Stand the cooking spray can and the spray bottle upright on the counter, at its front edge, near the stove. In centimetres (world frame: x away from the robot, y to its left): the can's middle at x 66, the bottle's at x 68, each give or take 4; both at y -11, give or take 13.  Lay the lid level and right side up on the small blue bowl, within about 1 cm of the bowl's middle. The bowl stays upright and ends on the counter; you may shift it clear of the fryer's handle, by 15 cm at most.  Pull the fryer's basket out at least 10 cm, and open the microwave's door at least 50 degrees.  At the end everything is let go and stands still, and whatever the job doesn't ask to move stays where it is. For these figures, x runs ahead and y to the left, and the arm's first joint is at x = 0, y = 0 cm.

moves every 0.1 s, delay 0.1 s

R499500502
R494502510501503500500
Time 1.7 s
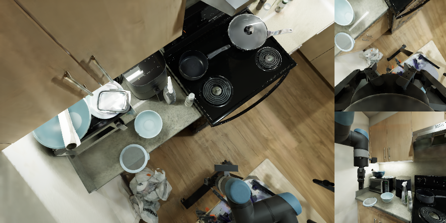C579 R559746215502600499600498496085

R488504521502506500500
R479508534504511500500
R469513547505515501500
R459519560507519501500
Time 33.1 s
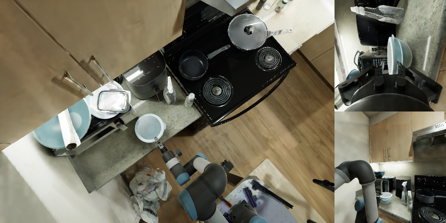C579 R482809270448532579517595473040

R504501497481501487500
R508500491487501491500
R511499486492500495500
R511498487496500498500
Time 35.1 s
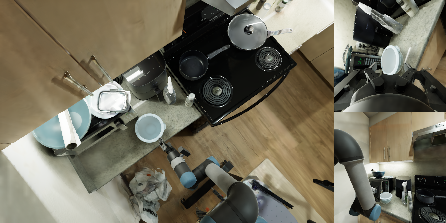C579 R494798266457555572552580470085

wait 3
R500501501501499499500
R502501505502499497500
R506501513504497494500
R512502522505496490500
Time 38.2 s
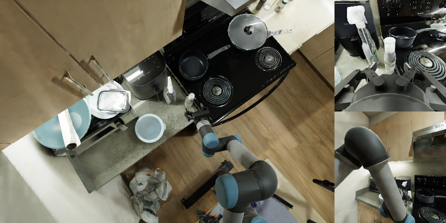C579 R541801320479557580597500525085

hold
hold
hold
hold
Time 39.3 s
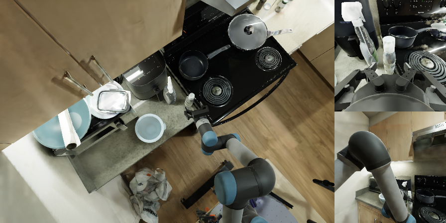C579 R540804323480557580597500525085

R492516517
R491516517
R492515517
R492514516
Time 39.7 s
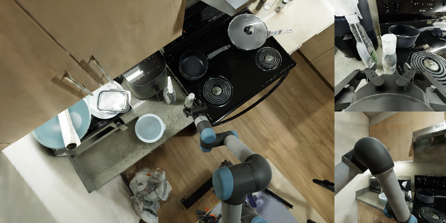C579 R539808328480557580597500525085

R493513515
R494511512
R495509510
R496508508
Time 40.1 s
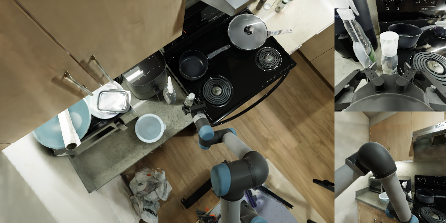C579 R538810331480557580597500525085

R496506505499500500460
R497504503499500500460
R497503501499500500460
R498502500
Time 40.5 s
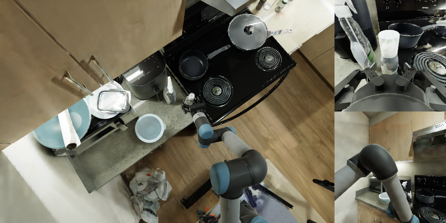C579 R537811333480557580597500525076

R498501499499500500460
R498501499500500500460
R499501499500500500460
R499501499500500500460
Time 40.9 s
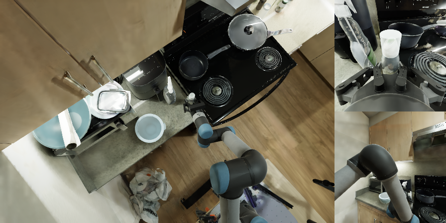C579 R537812333480557580597500525049

R499501499500500500460
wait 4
R502486497
R504471495
R504471495
R504474497
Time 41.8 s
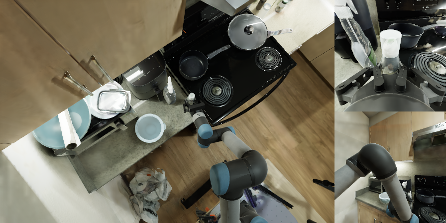C579 R537808332480558579597500525049

R503482498
R502488500
R502492500
R501496501
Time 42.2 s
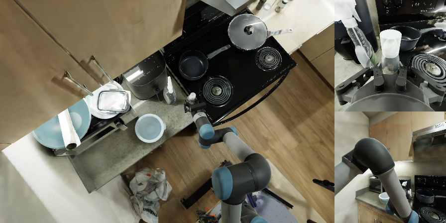C579 R538805331480557579597500525049

hold
hold
R500502500
R499502500
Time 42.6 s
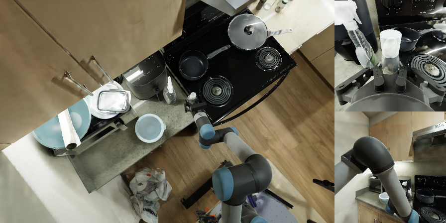C579 R538804331480557580597500525049

R499502500
R499503500
R500503500
R500502500
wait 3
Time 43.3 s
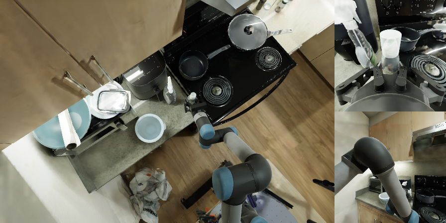C579 R538804332480557580597500525049

hold
R486505477
R461514426
R444519375
R450515385
R458511386
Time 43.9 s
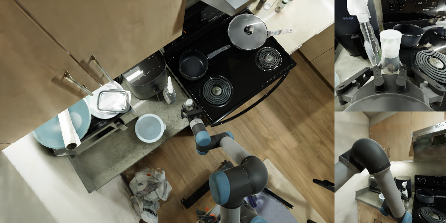C579 R528809314480558579597500525049

R474504422
R485501450
R493498472
R497497486
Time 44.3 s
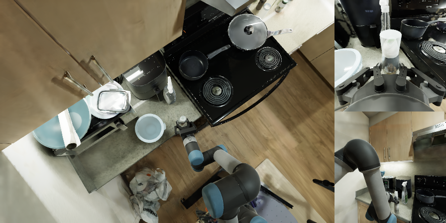C579 R522810296480558579597500525049

R499496493
R500496497
R500496499
R500497500
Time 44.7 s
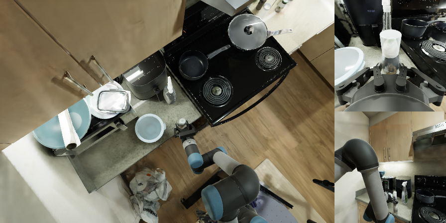C579 R522810294480557579597500525049

hold
hold
hold
hold
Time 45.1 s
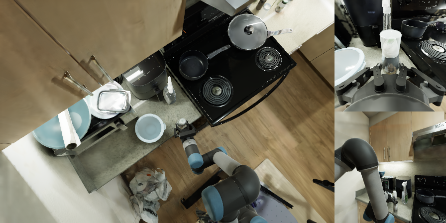C579 R522810294480557580597500525049

hold
R500504500
R500507500
R500508500
R500509500
R500507500499499500536
R500506500499500500536
R500505500499500500536
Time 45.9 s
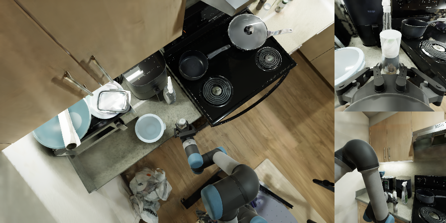C579 R522810294480557580597500525049

R500504500500500500536
R501504500500500500534
R501504500500500500520
R501503500500500500506
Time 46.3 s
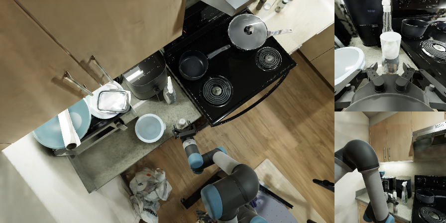C579 R522811294480557580597500525085

R500502500
hold
hold
hold
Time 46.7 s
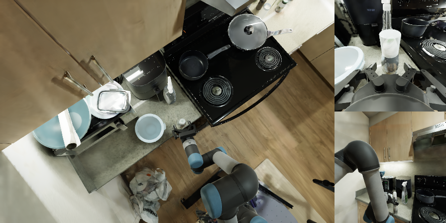C579 R522812294480557580597500525085

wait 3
R502492494
R504485487
R505467482
R506452479
R504438482500492500500
R502430487500483500500
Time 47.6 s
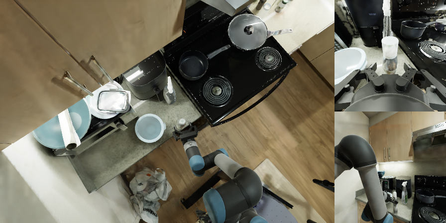C579 R523802290478557579596500527085

R500425493500476500500
R498423499500471500500
R499440500500476500500
R499458500500483500500
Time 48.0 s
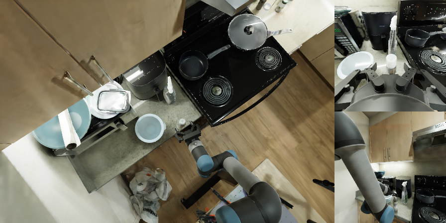C579 R522786289464557574590500544085

R500475499500490500500
R501487499500495500500
R501494499
R501497499
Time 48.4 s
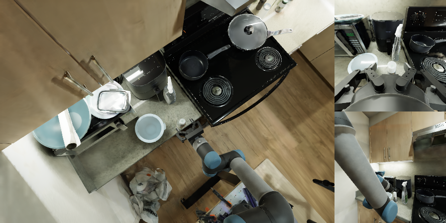C579 R522781289458557570586500551085

hold
hold
hold
hold
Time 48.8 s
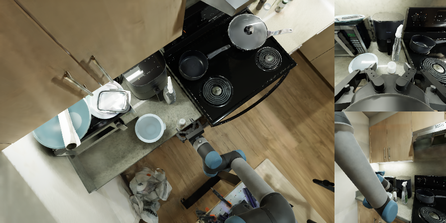C579 R522780289458557570586500552085

hold
R498501507
R492502526500497500500
R485504552499493500500
R478506580499489499500
R475508602499486499500
R475509614499484500500
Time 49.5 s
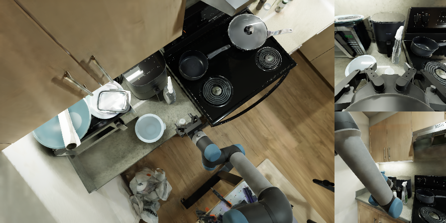C579 R519781302454558567582500557085

R479509615500483500500
R484509603500485501500
R489507581500488501500
R494506554500492501500
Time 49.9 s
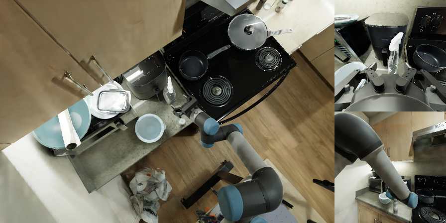C579 R514782329445557561574500567085

R497505532500495500500
R499504517
R499504508
R499503504
